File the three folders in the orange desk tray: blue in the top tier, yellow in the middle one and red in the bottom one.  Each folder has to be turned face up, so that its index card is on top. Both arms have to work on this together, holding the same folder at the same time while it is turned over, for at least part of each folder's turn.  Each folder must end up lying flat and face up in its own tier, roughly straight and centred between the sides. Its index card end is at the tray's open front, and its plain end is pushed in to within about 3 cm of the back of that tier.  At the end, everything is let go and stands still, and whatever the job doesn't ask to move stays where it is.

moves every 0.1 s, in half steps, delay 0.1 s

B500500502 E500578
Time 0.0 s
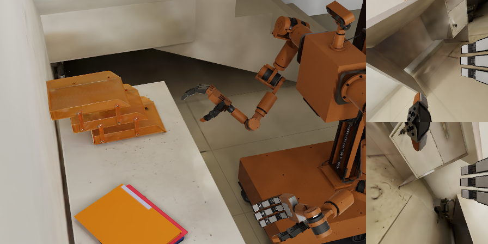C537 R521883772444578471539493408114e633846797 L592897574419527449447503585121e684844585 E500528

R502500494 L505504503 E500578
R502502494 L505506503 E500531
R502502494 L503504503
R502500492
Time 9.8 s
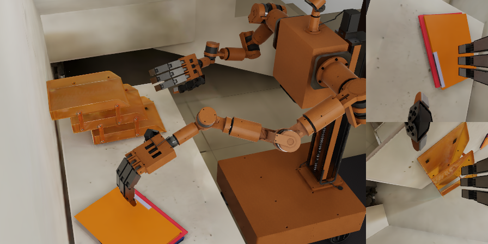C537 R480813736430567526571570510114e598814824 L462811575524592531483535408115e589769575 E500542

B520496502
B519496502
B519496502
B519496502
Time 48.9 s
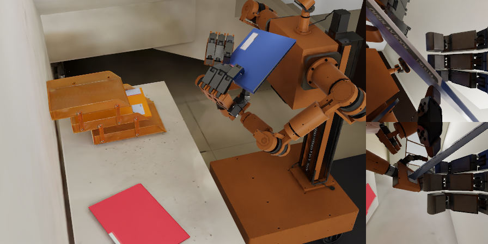C537 R546738663500521402572568515000e580817758 L557727628573454551438424519000e593794594 E500542

R504488507496504507500 L502486507496504507500
R501498502e489502507
Re491502508
hold
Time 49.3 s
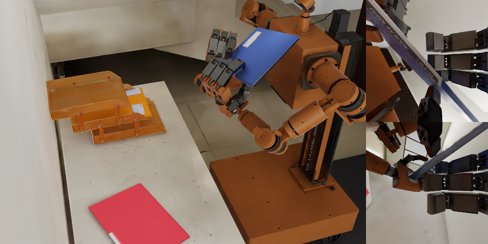C537 R547736664497518402569572511000e579817758 L558724629577459550443421524000e590791594 E500542

hold
hold
L498500499500498500540
L498500499500498500540
L500500500501500498540
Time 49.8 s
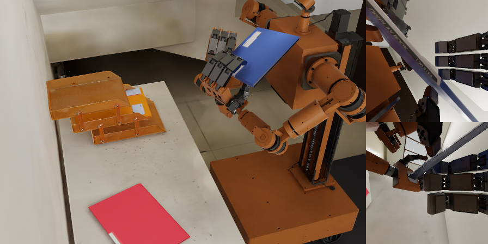C537 R547736664497518402569572511000e578817758 L558724628577460550443421523036e590791594 E500542

L500500500501500498540
L500500500500498500540
L500500500500500500535
L500500500500500500517
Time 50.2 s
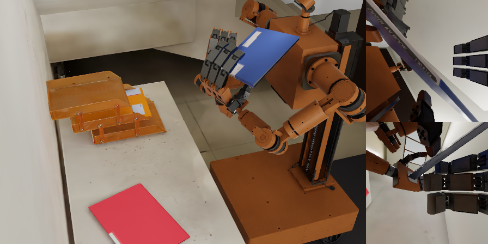C537 R547736664497518402569572511000e578817758 L558724628576459550443421523106e590791594 E500542

hold
hold
hold
hold
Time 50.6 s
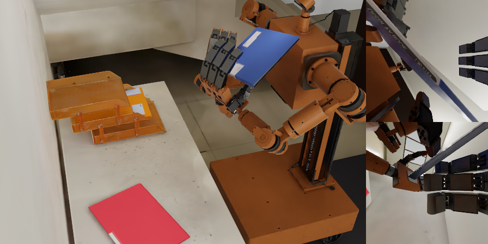C537 R547736664497518402569572511000e578817758 L558724628576459550443421523115e590791594 E500542

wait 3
L491504495
L482510490
R491504510501504502500 L467520479
R483510520503510503500 L454526471
R467520538506522506500 L437536460500492487500
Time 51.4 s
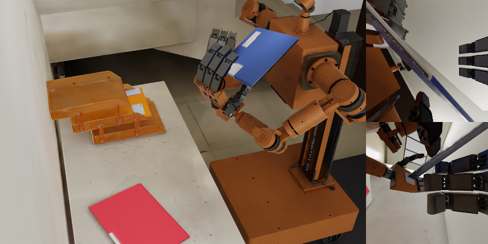C537 R546736666495518402568573510000e578817760 L552728625576459550443421523115e590791594 E500542

R455530551509530511500e494516567 L426544448499486477500
R446538567513538512500e501518584 L418552439499476462500
R443544579515544513500 L412554438497468449500
R444548581514548515500 L406558438493466441500
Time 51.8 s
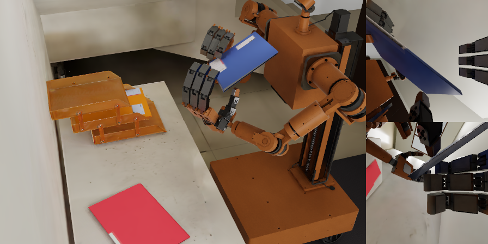C537 R536743678469524408563578499000e579821774 L536737614558445560424436514115e592792591 E500542

R446552580514548515500 L400558442490462438500
R453554580515550513500 L396556450485462439500
R457554579515550511500 L394554457483462438500
R464554577515550511500 L390554462481462440500
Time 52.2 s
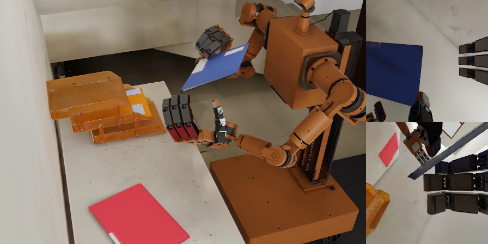C537 R525753695435527429551585485000e588822790 L513749603507436576403478491115e598797581 E500542

R466554575514552510500 L389554466476464440500e499490470
R470554572514550509500 L388554468474466440500e492484470
R473554569515550507500 L388554468474468442500
R473554567515552505500e589484504 L392556469470470441500
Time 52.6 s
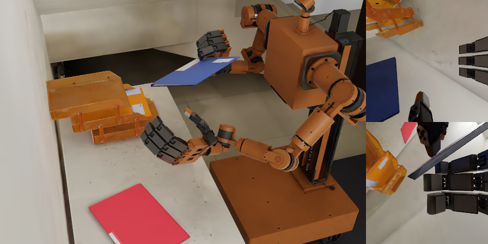C537 R517764712411526463536591477000e604821800 L488762596458460582409520463115e598796575 E500542

R476554566515552505500e586482493 L397556468470472441500
R478550566514550502500 L406560465470474441500
R476548564515550500500 L412560467468474440500
R479542556515544498500 L423562464469478438500
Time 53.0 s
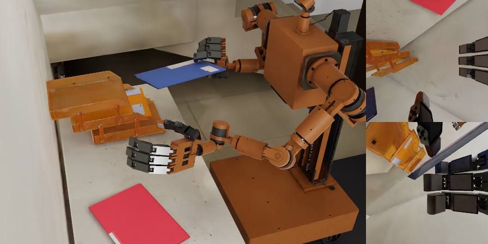C537 R512775726403525504523594476000e621817800 L466776589432507573437544437115e594791573 E500542

R482536547513538498500 L434562463471480437500
R486522533509528499500 L450564464471484437500
R492514520507516498500 L463566464472488435500
R496506511504508499500 L479568464474494434500
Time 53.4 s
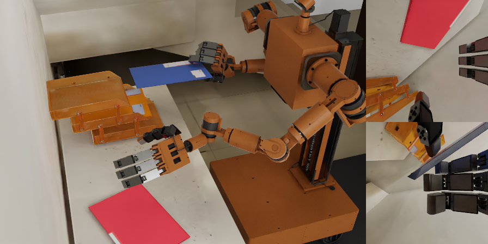C537 R508781736408524530519596479000e630814796 L454791580439558555473549417115e587782574 E500542

L492570466476498434500
L512574466481502433500
L526576468484508430500
L530580471490512438500e491486501
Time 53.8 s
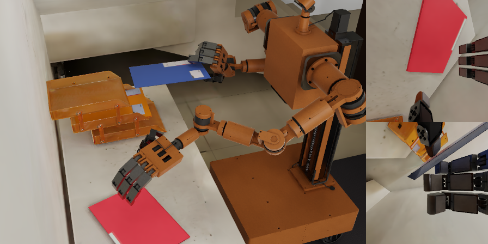C537 R507782737409524532519596480000e631814795 L454808573480589540497540409115e582774573 E500542

L531582474495512448500e495496509
L522580482498510466500
L512572487500506479500
L502556492499504489500
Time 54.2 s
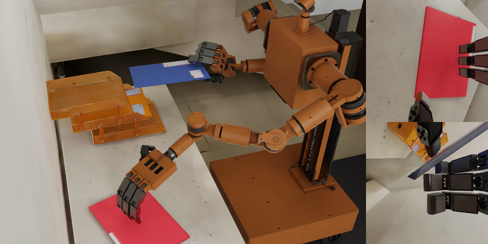C537 R507782736409524532518596480000e631814795 L460827566516592535504535406115e581771575 E500542

L496540499
L496522501
L499512502e501514517
L500506500e503514511
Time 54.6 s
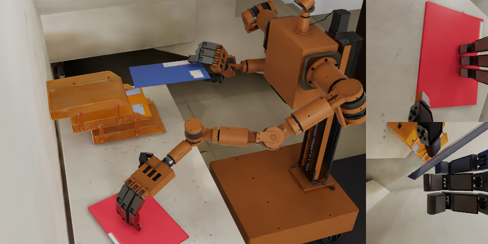C537 R507782736408524532518596480000e631814795 L459832565517592535503534406115e580771578 E500542

L502506501
hold
hold
hold
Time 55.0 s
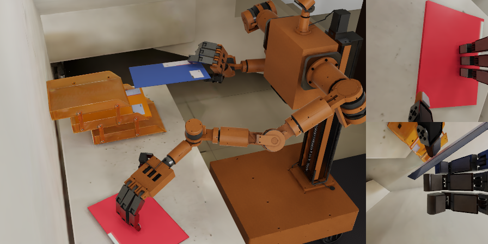C537 R507782736408524532518596480000e631814796 L459832565516592535503535406115e581773578 E500542

hold
R494504498501498502500 L514504509500498500500
R487508494505498504500 L527506515500496500500
R476512490511496504500 L555510525502494499500
R464518487513494504500 L577512536502490499500
R447522482513494506500 L589512538501488498500
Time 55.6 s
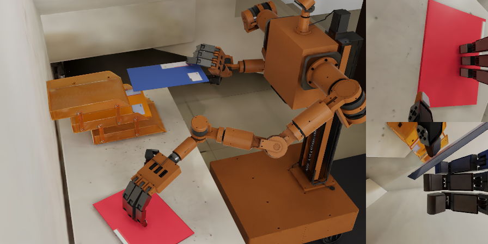C537 R504784735407521532517598485000e626816797 L467832571515592536505536407115e585779575 E500542

R435522480513494506500 L595508539501490498500
R425518477510498503500 L597508540501490498500
R417516477 L594508541500490500500
R414512474 L594508541500488500500
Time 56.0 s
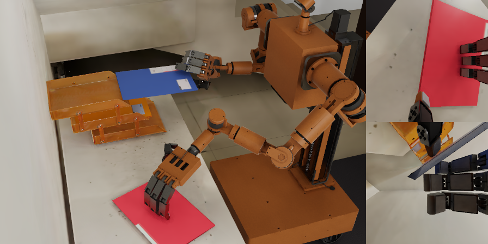C537 R487789731406514531513599494000e607821796 L488832581511592537513536407115e593789571 E500542

R412512473 L596508542501488498500
R414508474 L594506541501490498500
R414508474502500499500 L594504543501490498500
R412504473 L596506542501488498500
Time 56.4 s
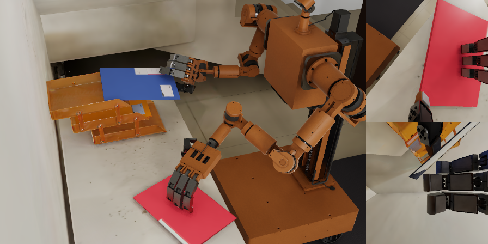C537 R470791727406515532514599494000e591822791 L505833588508592538520536409115e598795571 E500542

R412502473502500499500 L594506541501490498500
R422502476 L590506540501490498500
R433502480502500501500 L586504539501490498500
R455500484 L564504530501494498500
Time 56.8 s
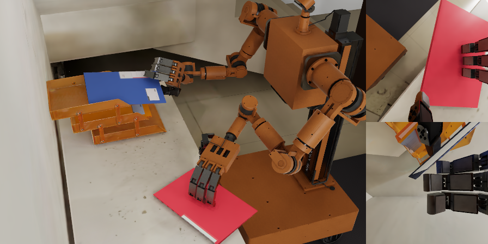C537 R452793722407516532515599495000e575820785 L525833597505592538528536411115e602800575 E500542

R472498489 L542504519501496498500
R487500496 L522504509
L508504502
hold
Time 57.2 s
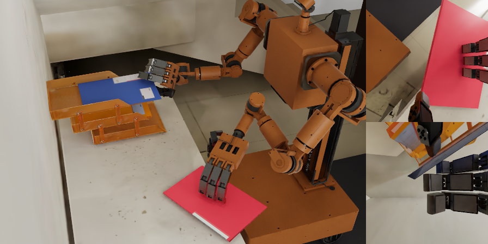C537 R447793720407515532515599496000e569818783 L532833600504592539530536412115e603801577 E500542

L504502501
hold
L502504501
L502504501
L504504501
R500500500501500498540 L504490501
R500500500501502498540 L502478501
R500500500500502500540 L496460484500494508500
R500500500500500500540 L489442467499488516500
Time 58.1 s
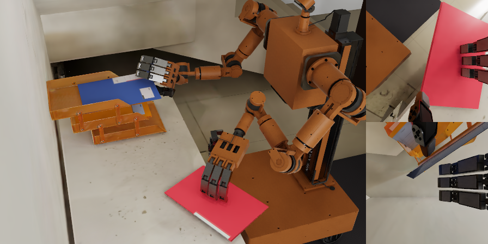C537 R447792720407515532515599496052e569818783 L533831600505592539531535412115e602800576 E500542

R513500504500500500540 L487446431496478528500
R524500509500500500535 L490454401493470538500
R548500521500500500517 L507470381490466541500
R568500529 L519484370487466542500e563530457
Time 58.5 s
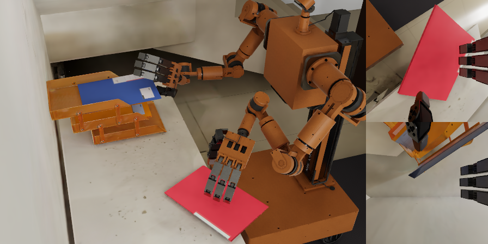C537 R451792720406515532515599496113e573819785 L531820584476591534537541417115e604799570 E500542

R570494517500496494500 L535498364484468539500e580536455
R567490506500490487500 L546506368483472537500
R554474479499480477500 L559514376483474537500
R543462455498472466500 L566520378482476538500
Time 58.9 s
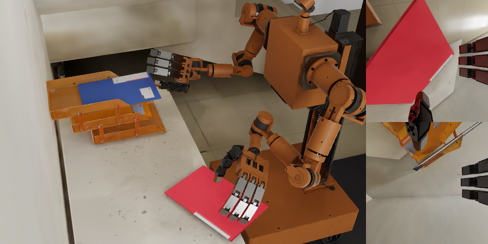C537 R466790722406523525523597496114e584822792 L538819556443581516542545421115e620805560 E500542

R517462451499478470500 L574530387486478540500e603530483
R497468455499482477500 L582536393491478543500e606534501
R464480466500492485500 L586546422501478551500
R437490475504502495500 L585554446508478555500
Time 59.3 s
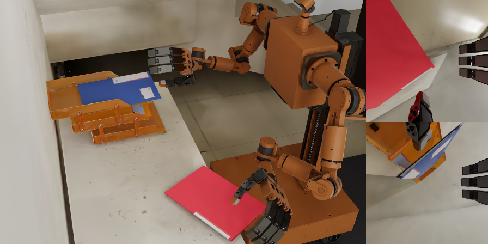C537 R467783712410543509543590501114e578820797 L556825531414550496536556425115e640812559 E500542

R426496475503504497500 L570556490522478553500
R425496477502504499500 L555554527534480554500e543538584
R425496477504504499500 L532546566545482551500e529538605
R427496478504504499500 L519544594551484547500
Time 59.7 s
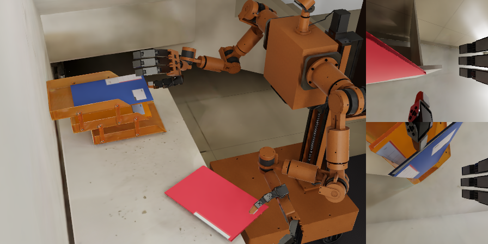C537 R452783707412545512546589502114e566817792 L568835532402517489520579442115e649817570 E500542

R439496481502504499500 L503534614554482544500
R450496485 L491530625557482538500
R460498488502504499500 L480522628556484536500
R464498489 L474520626553484531500
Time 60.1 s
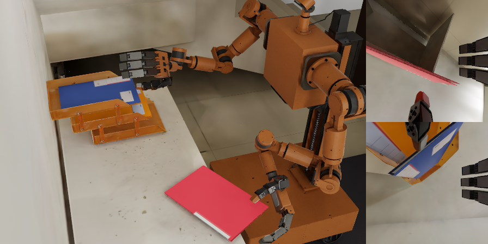C537 R440783703412546515547588503114e556813786 L568841557403491477496598479115e648821592 E500542

R470498489 L465514594542488521500
R473498492 L455510564531494514500
R496494501 L453502525516496509500
R518488510 L450500499505498504500
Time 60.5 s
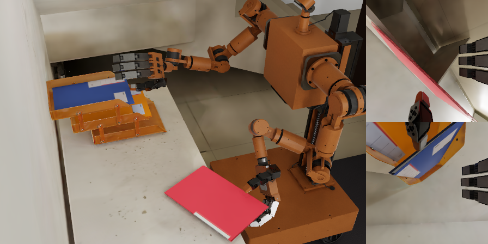C537 R434783702413546516547588503114e552811784 L560844574407485467482598506115e642820608 E500542

R542478521 L463500493
R560478531 L477500493
R551484526 L489500496e484500483
R535490517 Le491500483
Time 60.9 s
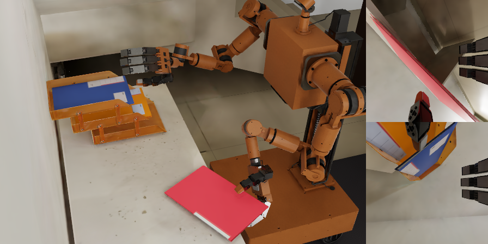C537 R445777706412545515546589503114e557814790 L553844574408484465480598508115e636819609 E500542

R516496509
R503500503
hold
hold
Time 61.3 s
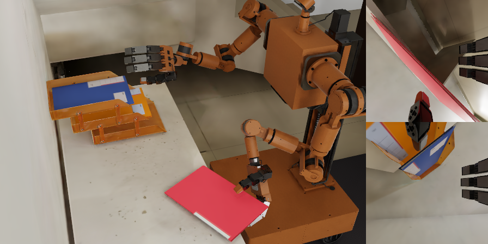C537 R446777708412546516547588503114e560815792 L552844574408484466480598508115e635819607 E500542

hold
R503500503499500498460 L502500499499500502460
R506502506497498495460 L505500497498502501460
R511500512495494490500 L503500497498502501460
R517498513492492485500 L503502497499500502460
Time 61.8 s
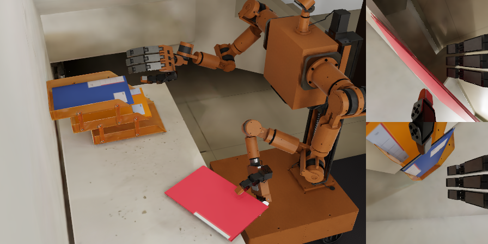C537 R448778708414549514550587502075e560815794 L553844573407483466479598507050e635819607 E500542

R515496519491490483500 L502502499499500502477
R514494521487490479500 L502500501500500500466
R510488522488490478500 Le495500488
R506486521490490478500 Le496500486
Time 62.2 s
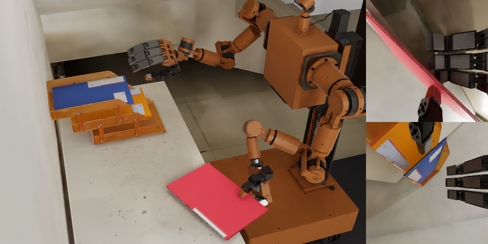C537 R451777711422562502562578500074e560814800 L553845573407483467479598507000e636819606 E500542

R500486521490492478500 L502494499
R498482520488490478500 L506488500
R498482520490490478500 L507476512497506503500
R498482520491492476500 L507466525493512504500
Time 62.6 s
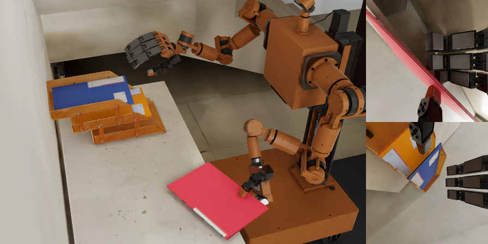C537 R452774715434575490575566499074e557811807 L554843574407482468479597507000e636819605 E500542

R497486522491492476500 L499462546486526506500
R499486523492492477500 L491458562481536509500
R502490521493492475500 L482458578474546511500
R501492523494492477500 L475460589469552513500
